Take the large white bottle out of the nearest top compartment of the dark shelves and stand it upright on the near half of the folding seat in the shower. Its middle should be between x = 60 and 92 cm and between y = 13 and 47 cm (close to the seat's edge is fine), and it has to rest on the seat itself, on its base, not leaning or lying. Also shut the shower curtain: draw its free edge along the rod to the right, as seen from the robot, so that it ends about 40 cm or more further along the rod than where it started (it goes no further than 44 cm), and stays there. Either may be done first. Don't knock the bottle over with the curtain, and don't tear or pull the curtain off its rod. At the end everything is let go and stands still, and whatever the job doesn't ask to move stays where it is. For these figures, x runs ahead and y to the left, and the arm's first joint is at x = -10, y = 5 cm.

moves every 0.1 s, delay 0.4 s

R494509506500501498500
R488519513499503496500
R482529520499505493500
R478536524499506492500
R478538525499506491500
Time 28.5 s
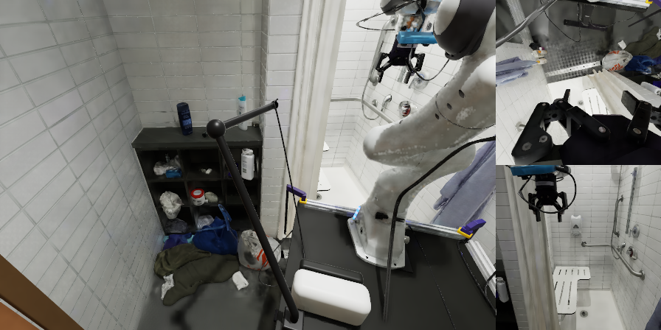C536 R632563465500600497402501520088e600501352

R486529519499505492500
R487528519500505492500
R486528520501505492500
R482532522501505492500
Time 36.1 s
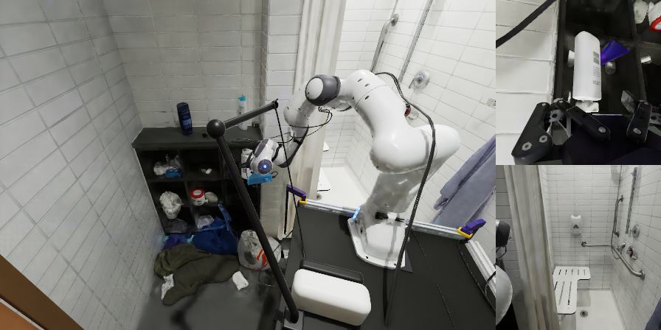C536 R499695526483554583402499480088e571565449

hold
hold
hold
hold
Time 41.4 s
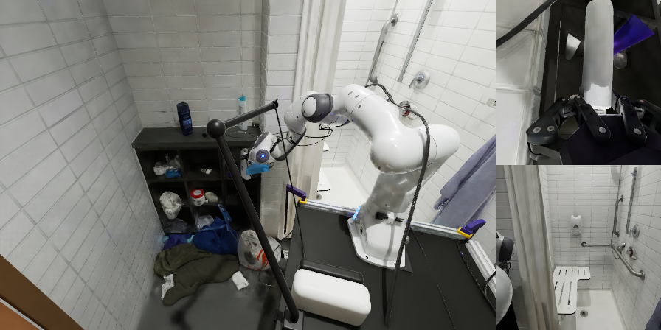C536 R496697550480554582403499476047e572581450

R497501501
R497501501
R498501501
R498501501
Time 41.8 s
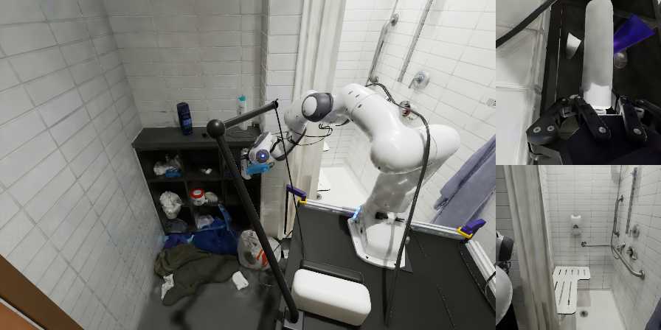C536 R496696550480554582403500477046e571580450

R499501501
R499501502
R502501489
R506501476
R509500462
R512496452
R514492447
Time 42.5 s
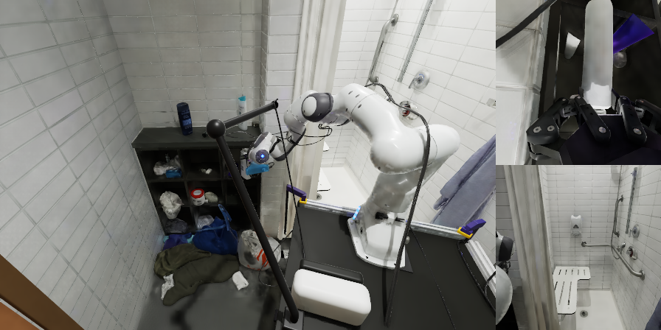C536 R495696549480553582403500477046e571580450

R514492455
R521492457499499499490
R527491458
R532490456500500499490
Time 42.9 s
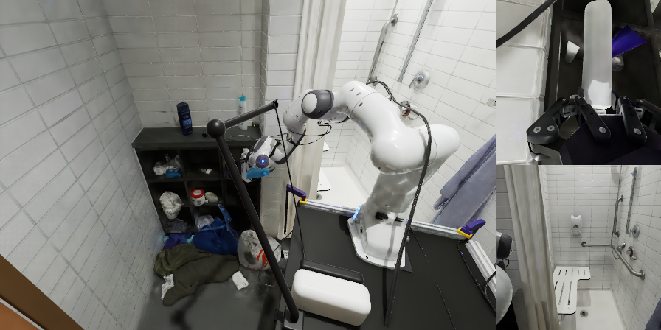C536 R496698542481553583402499478046e571576450

R527489465
R534489470500501499490e520470504
R540490475e526473506
R546491475499502500490
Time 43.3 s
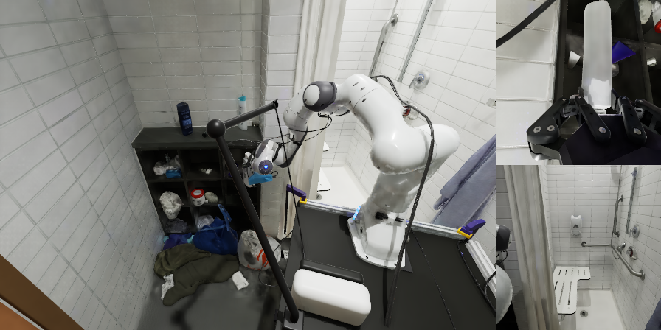C536 R500699530482553583402499479045e571569449

R538492479
R537491480499501501490
R537490481500501501490e528480506
R540490481500502501490e532481506
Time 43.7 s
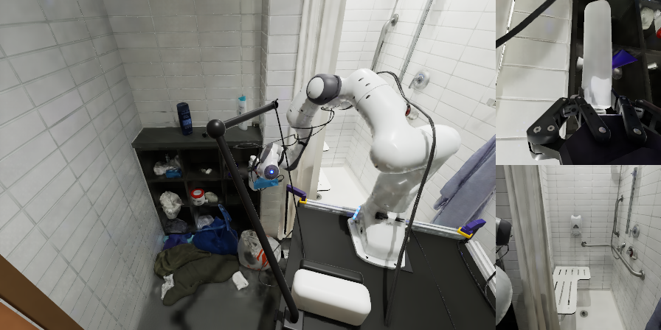C536 R509699522485553583402501482045e574563449

R533491484
R536492484499502501490
R537491484499502501490
R540491482499502501490e533485504
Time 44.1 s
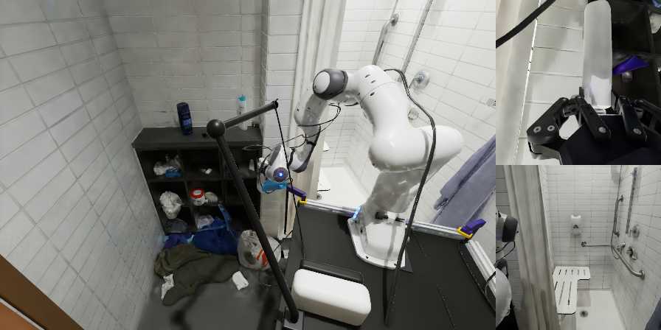C536 R522700518488554583401501485045e580560451

R530490485e532487504
R533491486499502501490
R536492487500503501490
R540493486500503500490
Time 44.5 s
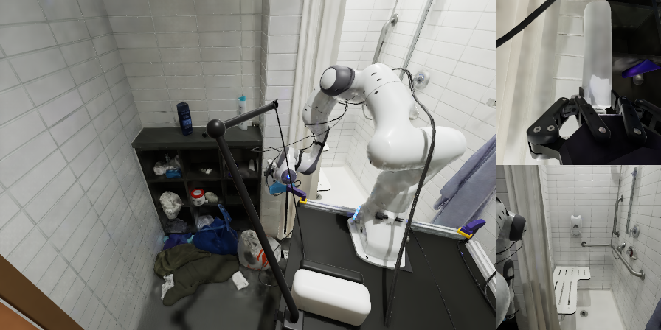C536 R534702514492555583401501490045e587558453

R530491487e530491501
R532492488500502501490e532492501
R536493490500503501490
R541495490500505501490
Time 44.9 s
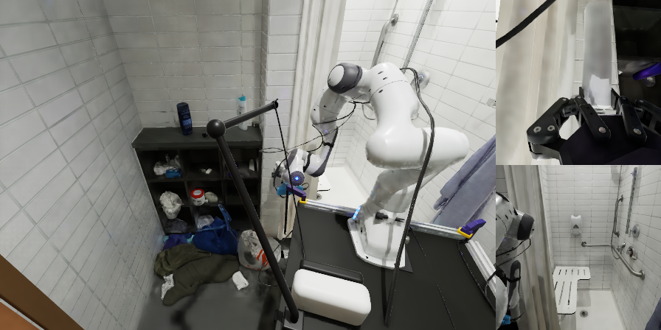C536 R545703512496556583400501494045e595558455

R530494491500503501490
R531495492500504502490e530496499
R533496493500504502490e532497499
R539497493500506502490
